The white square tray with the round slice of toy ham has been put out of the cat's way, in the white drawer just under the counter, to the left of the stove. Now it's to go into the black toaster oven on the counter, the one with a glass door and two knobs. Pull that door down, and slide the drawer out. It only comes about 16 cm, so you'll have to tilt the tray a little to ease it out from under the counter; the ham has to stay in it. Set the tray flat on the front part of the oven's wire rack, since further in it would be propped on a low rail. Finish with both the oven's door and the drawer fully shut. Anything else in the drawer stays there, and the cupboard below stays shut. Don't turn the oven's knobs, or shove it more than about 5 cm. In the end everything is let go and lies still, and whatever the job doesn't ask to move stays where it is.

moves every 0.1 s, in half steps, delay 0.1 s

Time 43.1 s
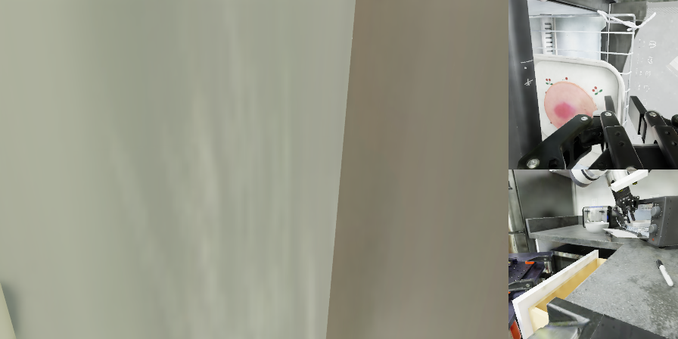C529 R453609455470591530560542432022e553486389

R596480455471564510500
R604492456467574513500
R607498459465580515500
R606504461466582517500
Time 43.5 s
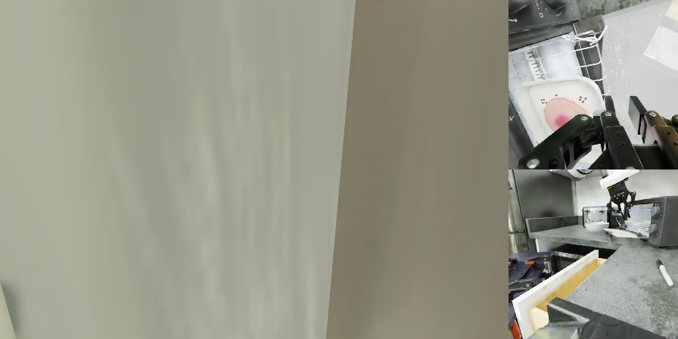C529 R462608451471592526535536413022e559483386

R604506462466582517500
R600514461469582520495
R595520463471582526495
R591532461474584529490
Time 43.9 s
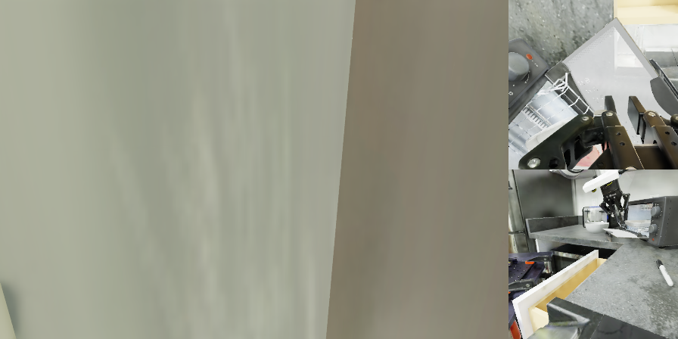C529 R475611448471593523489521403016e564481383

R589542463474584529493
R587550462476582530488
R582552462478582530493
R565554469481572527491
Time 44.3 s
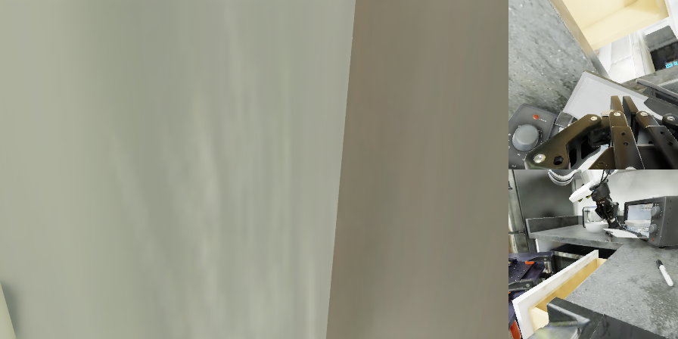C529 R484617445467591526453508412003e565481383

R548560475483562523500
R520562492486542516500
R497564507490526509500
R477566517492514504500
